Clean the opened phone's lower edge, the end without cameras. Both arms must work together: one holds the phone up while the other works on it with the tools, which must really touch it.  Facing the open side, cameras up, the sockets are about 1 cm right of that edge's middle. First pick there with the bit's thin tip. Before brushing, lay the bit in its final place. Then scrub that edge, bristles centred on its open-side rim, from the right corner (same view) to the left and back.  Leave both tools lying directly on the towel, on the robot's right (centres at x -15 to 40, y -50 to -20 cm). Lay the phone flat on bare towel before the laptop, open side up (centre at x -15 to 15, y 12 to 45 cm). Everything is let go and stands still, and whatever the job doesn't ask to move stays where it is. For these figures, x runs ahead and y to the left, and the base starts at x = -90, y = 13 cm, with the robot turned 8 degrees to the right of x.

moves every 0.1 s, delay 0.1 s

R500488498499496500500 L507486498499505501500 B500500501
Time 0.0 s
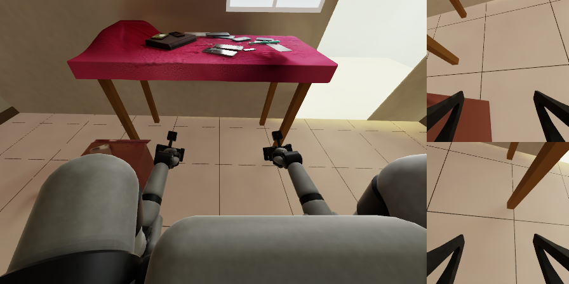C546 R579655386513565575598479501089e569602268 L439655385487566574597523497089e448602268

R500478494497492499500 L516471496498510501500
R502465492496488498500 L521456493497516502500
R502463490495486498500 L524452491496518503500
R502460490495485498500 L525450490495518504500
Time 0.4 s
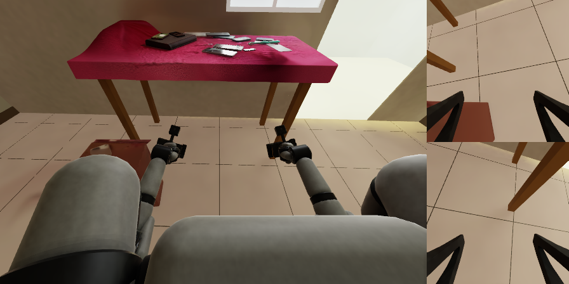C546 R579644384505567574597478513089e577600266 L446643383497567574595524482089e442600266

R503459490495486497500 L525449492495518503500
R505458491495487497500 L525446493496519503500
R505458491495486497500 L523446492497519504500
R505458491495486497500 L525447491496519504500
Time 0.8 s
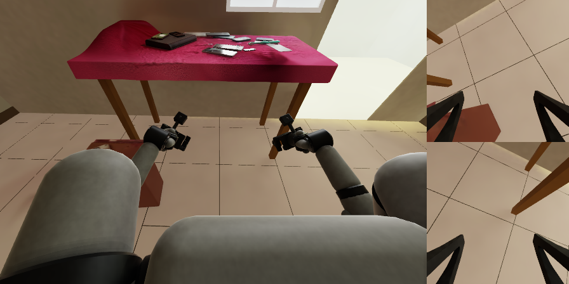C546 R579626381492571569592478533089e590592265 L456623380513572568587525457089e430591268

R506457491495487497500 L524447491496518504500
R505457491495487497500 L524446492496518503500
R505457491496486497500 L524446492497518503500
R505458491496486497500 L524446491496518504500
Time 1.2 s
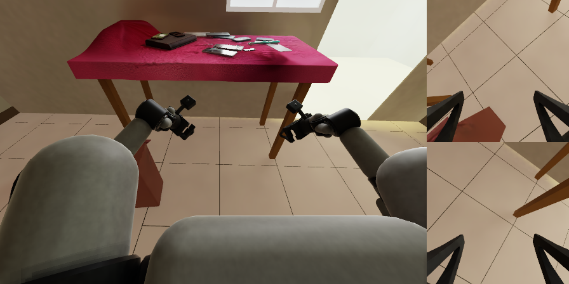C546 R579609377481576562583478552089e602578266 L467602376527576559572525435089e420576275

R506458491495486497500 L524446491496518504500
R504456491495486498500 L523444491497518504500
R505454492496487497500 L523444492497518504500e492437515
R504455492496486497500 L524445491497518503500e497437513
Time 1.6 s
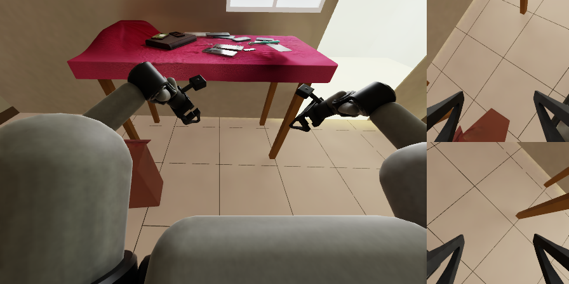C546 R581591374471580552571481568089e611562266 L477582372537581545552522417089e415557282

R503457491496486497500 L522442493498518503500
R506456492496487497500 L522443492498518504500
R508456493496487498500 L524445491497518504500
R507456492496487498500 L524444492497518503500
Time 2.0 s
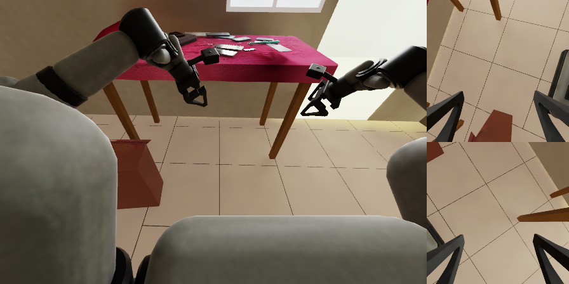C546 R580573370464583542554483582089e615546266 L486562368544585529528518406089e416535287

R506457492495488498500 L526443492498518503500
R504458491495487498500 L527444491497518503500
R507456493496487497500 L528445490497519503500
R507454493496487497500 L528445490497519503500
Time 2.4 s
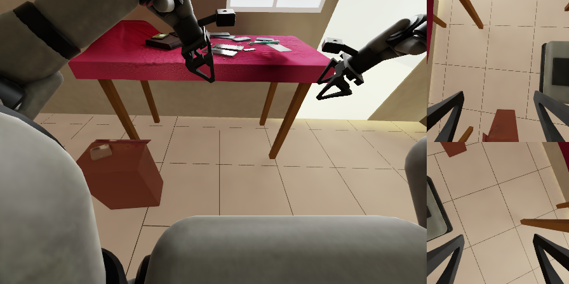C546 R581556366458586528537488592089e614533267 L495541365546588513503513401089e423520291

R505455493496487498500e492470506 L528447489497519503500
R502455493497487499500e490466505 L528447489497518503500e534458502
R503453493497487499500 L528447488497518503500e544435485
R502450493497487498500 L528443487498519503500
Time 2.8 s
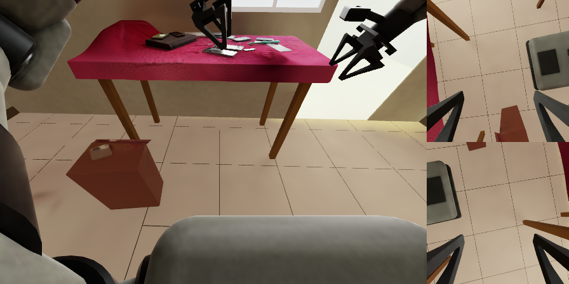C546 R584540363457589514519493598089e611520269 L505522362544590496478506403089e436505293

R501445492498486498500 L528443486501516501500
R500452494501490498500e453418495 L520451491502512502500e565435468
R503442492501488496500e441413500 L523448489507511500500e543448479
R505450496503492496500e458432501 L517463492503508501500
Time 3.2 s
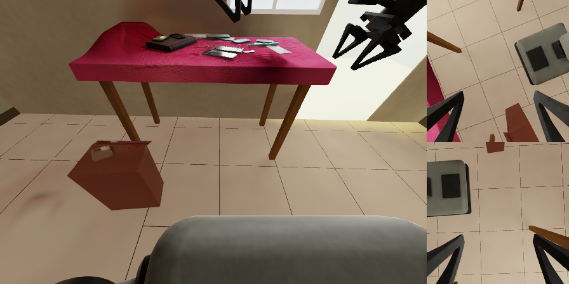C546 R589535359454589500503501600089e607501268 L518510356542590487461504408089e465484279

R504463500504496495500e477451500 L509479496499505502500
R499477502503499497500 L500490500495502503500
R499475497499494499500 L508479495499506500500
R504484495496495499500 L509479495499507500500
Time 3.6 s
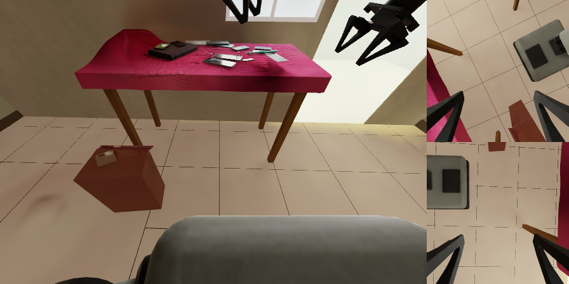C546 R587535357457590501496497600089e595496266 L519515353539591484455504411089e466486277

R505489498 L507483497498505501500
R503496500 L502490499496503503500
R504502499 L500495499496502502500
R506500499 L499498499
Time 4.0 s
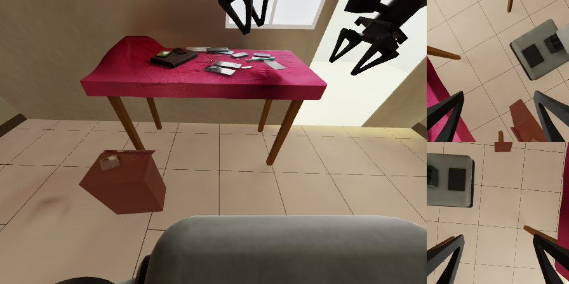C546 R588540359457590498493499600089e597497269 L523519355537591480449502414089e468487282

R505500499
R503502499
R503503499
R502503500
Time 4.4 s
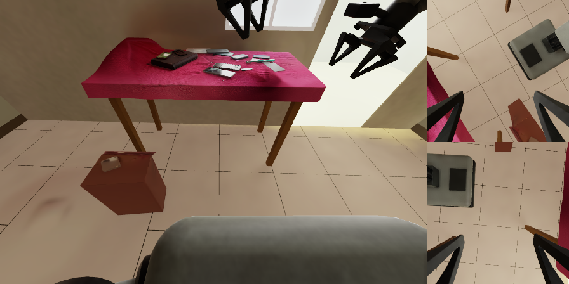C546 R588540360457590497493500600089e596495271 L522518357536591479449501414089e467485284

hold
hold
hold
hold
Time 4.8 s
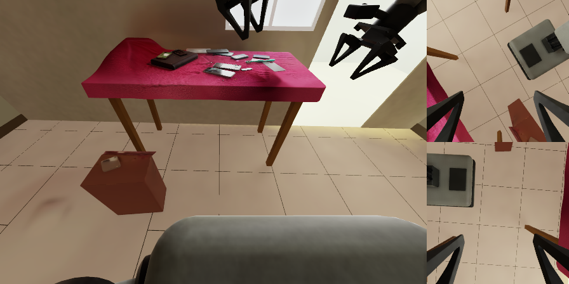C546 R588540360457590497494500600089e597495272 L522518357536591479449500414089e467485284

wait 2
B505499501
B510497503
B515496503
B518495504
B519495504
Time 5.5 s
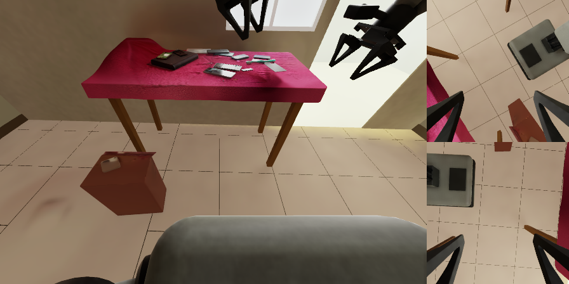C546 R585538356457590497493500600089e594494267 L519517352536591479449500414089e465483279

B519495504
B519495504
B519494504
B519494504
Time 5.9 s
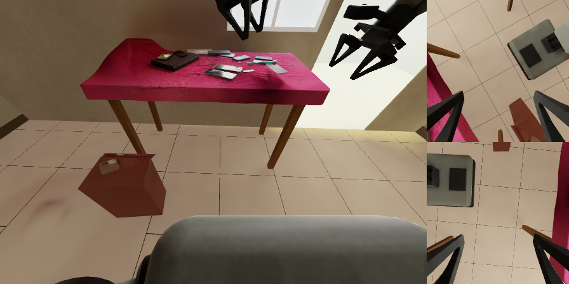C546 R586541357457590498494500600089e594496268 L520519354536591478448500414089e465485281

B519494504
B519494504
B519494504
B519494504
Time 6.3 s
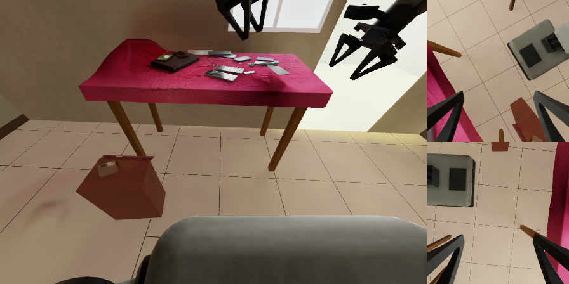C546 R588538359457590498494500600089e596493270 L522516356536591479449500414089e467482284

B519495505
B519495505
B519495504
B519494504
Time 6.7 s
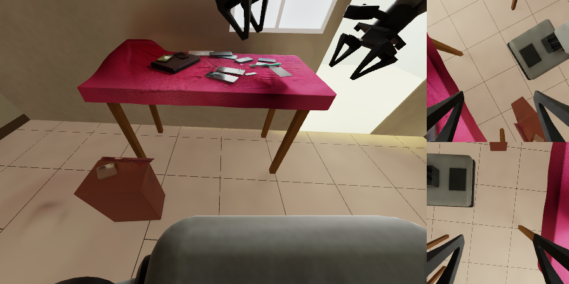C546 R588540361457590498494500600089e596495271 L522518357536591479449500414089e467484285

B519494504
B519494504
B519494504
B519494504
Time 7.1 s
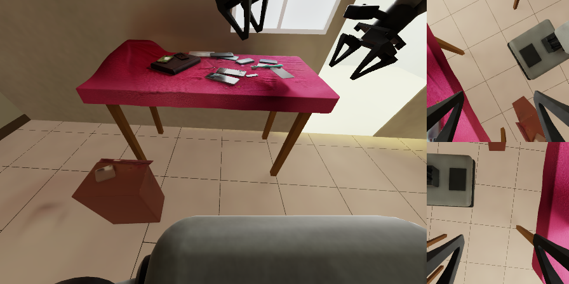C546 R595542360457590498494500600089e603497271 L529520357536591478448500414089e474486285

B519494504
B519495504
B519495504
B519495504
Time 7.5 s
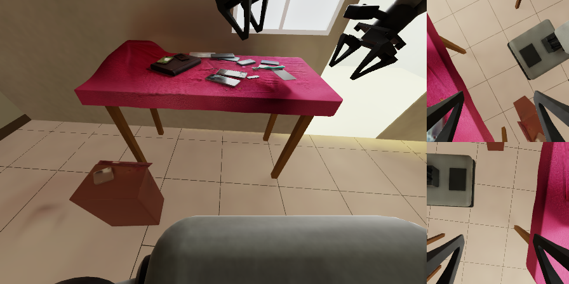C546 R592539360457590497494500600089e601494271 L526518356536591479449500414089e471484283

B519494504
B519494504
B519494504
B519494505
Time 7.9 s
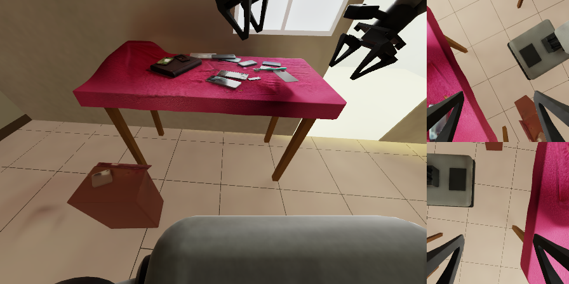C547 R588543358457590497493500600089e596498269 L522522354536591479449500414089e467488281

B519494504
B519494504
B519495504
B519495504
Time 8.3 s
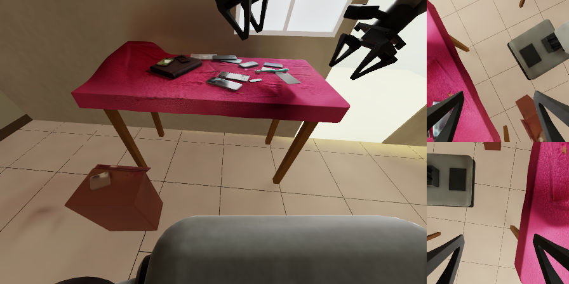C546 R589542358457590498494500600089e597497269 L523520355536591479449500414089e467486282

B519495504
B519494504
B519494504
B519494504
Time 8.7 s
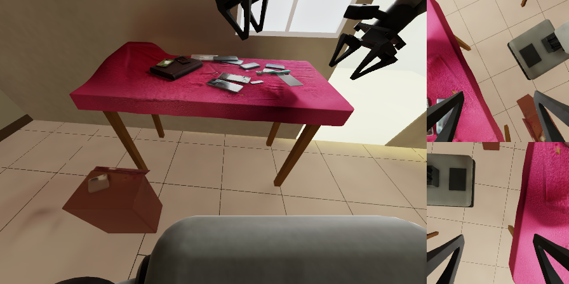C546 R590540359457590498494500600089e598496270 L524519355536591479449500414089e468485283

B519494504
B519494504
B519494504
B519494505
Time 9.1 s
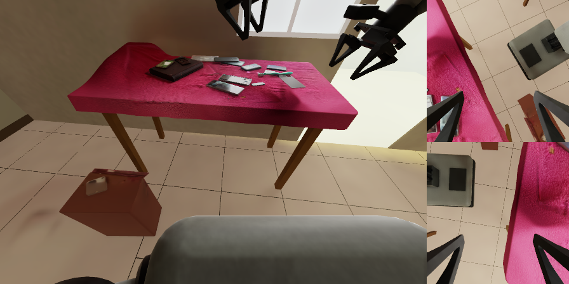C546 R584541363457590498494500600089e593496274 L518519359536591479449500414089e464486287

B519495504
B519495504
B519495504
B519494504
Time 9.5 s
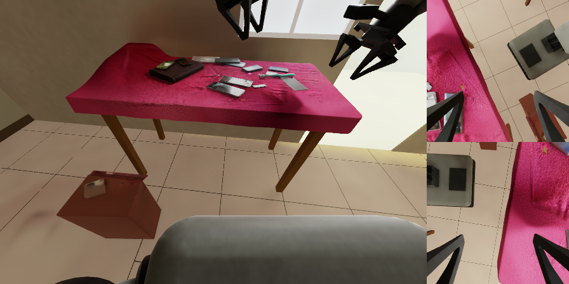C546 R589543361457590497493500600089e598498272 L524521357536591479449500414089e469487284

B519494504
B519494504
B519494504
B519494504
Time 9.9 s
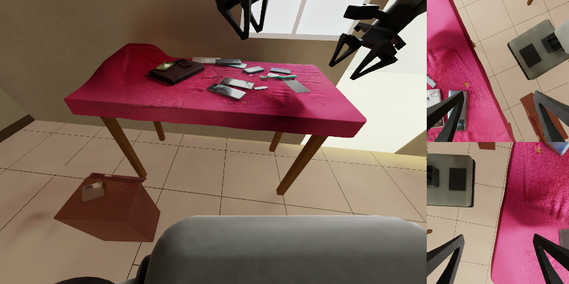C546 R589540360457590498494500600089e597495271 L523519357536591478448500414089e468485284

B519494505
B519494504
B519495504
B519495504
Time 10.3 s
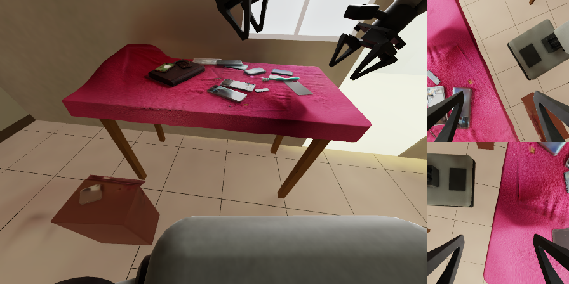C546 R592540361457590498494500600089e600495272 L526519358536591478448500414089e471485285

B519495504
B519494505
B519494505
B519494504
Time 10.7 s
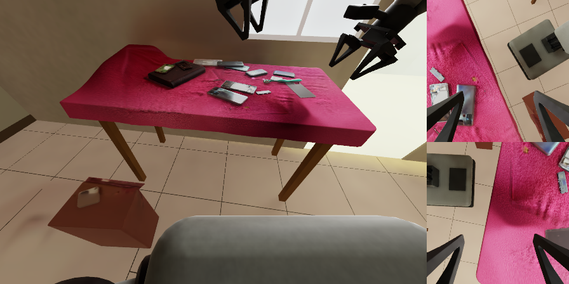C545 R590539361457590497493500600089e598494272 L524517357536591479449500414089e469483284

B519494504
B519494504
B519494504
B519494504
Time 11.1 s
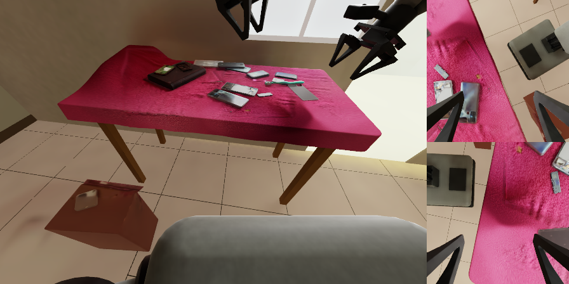C545 R588545361457590498495500600089e595500272 L522523358536591478448500415089e466489286

B519494504
B519495504
B518495504
B518495504
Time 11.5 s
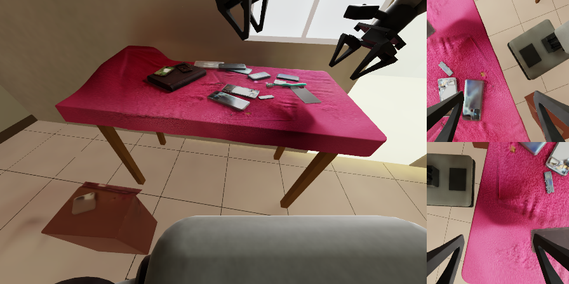C545 R589541362457590498495500600089e596496273 L523519359536591478448500415089e467486287

B518494504
B519494504
B519494504
B519494504
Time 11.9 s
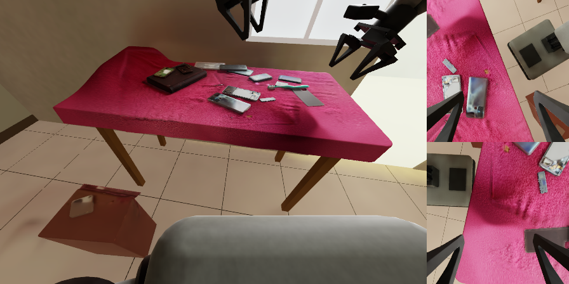C546 R588540359457590498494500600089e596495270 L522518355536591479449500414089e467484283

B519494504
B519494504
B519494504
B519494504
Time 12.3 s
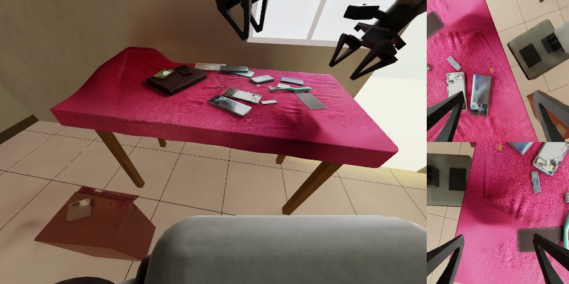C546 R588540359457590498494500600089e596495270 L522519356536591479449500414089e467485283

B519495504
B519495504
B519495504
B519494505
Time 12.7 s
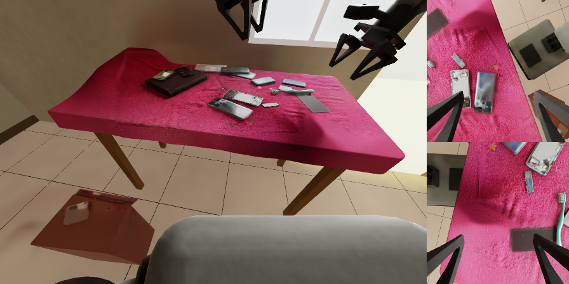C545 R592538362457590498494500600089e600494272 L526517358536591478448500414089e471483286

B519494505
B519494504
B519494504
B519494504
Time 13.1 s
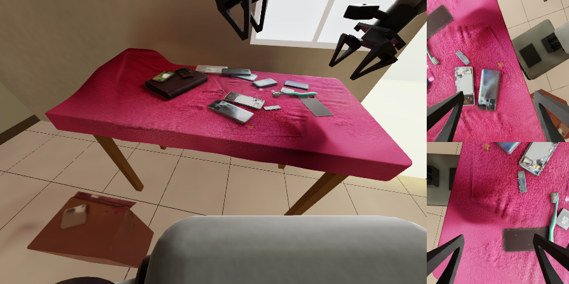C546 R585544359457590498495500600089e593500270 L519523356536591478448500414089e464489284

B519494504
B519494504
B519494504
B518494504
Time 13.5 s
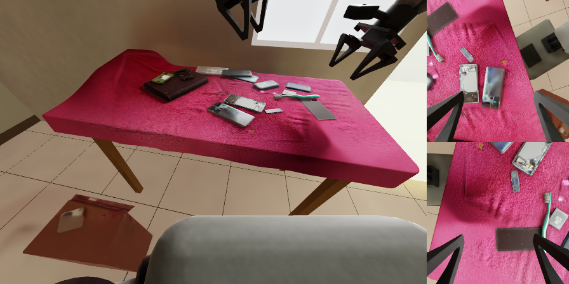C546 R588543360457590497494500600089e597498271 L522521356536591479449500414089e467487284

B518494504
B518495504
B519495504
B519495504
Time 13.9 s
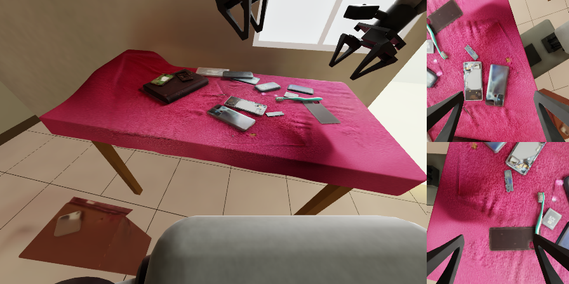C545 R591540358457590498495500600089e598495268 L525518355536591478448500415089e469484283

B519494504
B519494504
B519494504
B519494504
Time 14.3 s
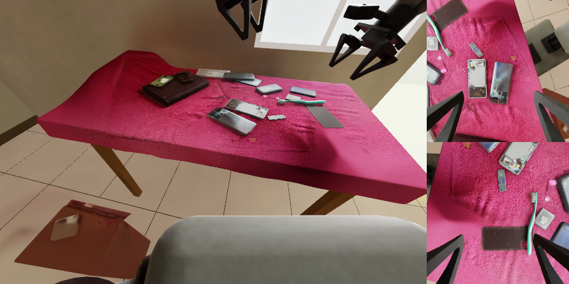C546 R589543360457590498494500600089e597498271 L523521357536591479449500414089e468487285

B519494504
B519494504
B519494504
B519494504
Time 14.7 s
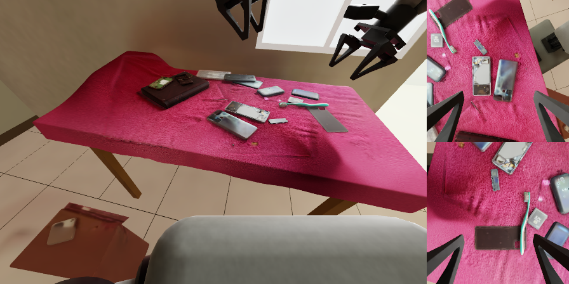C546 R588539357457590497494500600089e597494268 L522517353536591479449500414089e468483281

B519494505
B519495504
B519495504
B519495504
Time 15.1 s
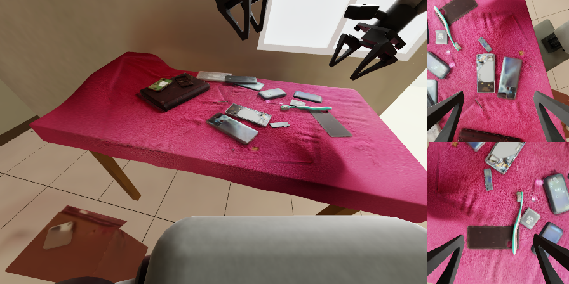C546 R592543360457590498494500600089e600498271 L526521357536591478448500414089e470487285

B519494504
B519494504
B518494504
B518494504
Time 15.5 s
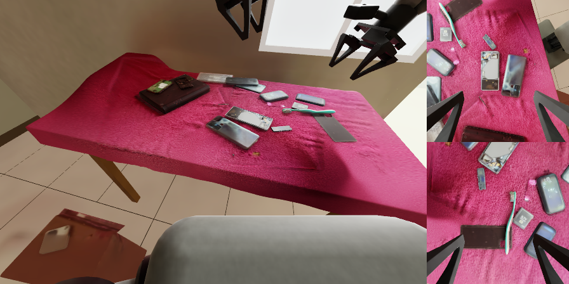C546 R590540357457590498495500600089e598495268 L524518354536591478448500415089e469485282

B518494504
B519494504
B519494504
B519495504
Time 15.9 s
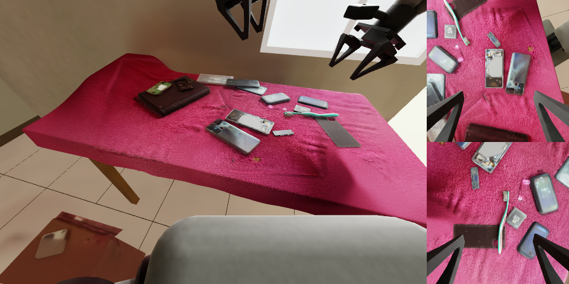C545 R589539361457590498494500600089e597495272 L523518358536591479449500414089e468484285

B519495504
B519495505
B514496503
B509497502
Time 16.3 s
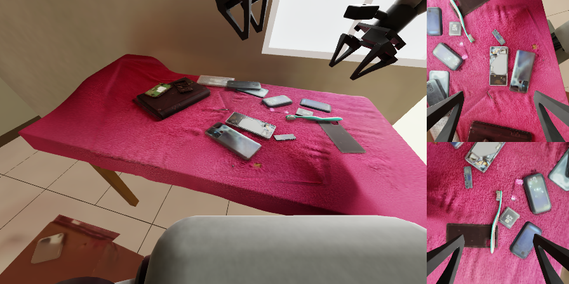C545 R589541361457590498494500600089e597496271 L523519358536591479449500414089e468485285

hold
hold
hold
hold
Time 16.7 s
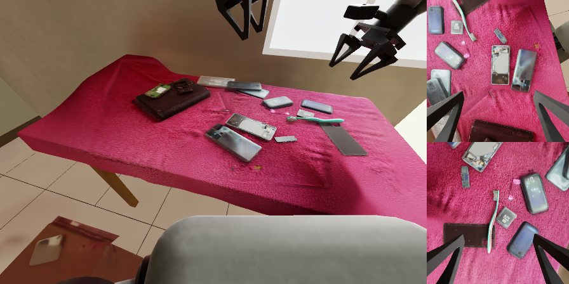C546 R589540360457590497493500600089e598495271 L523518356536591479449500414089e468485284

L502514498499500498500
L505528495498501496500
L504525496498501497500
L501524498498500497500
L503527498498499495500
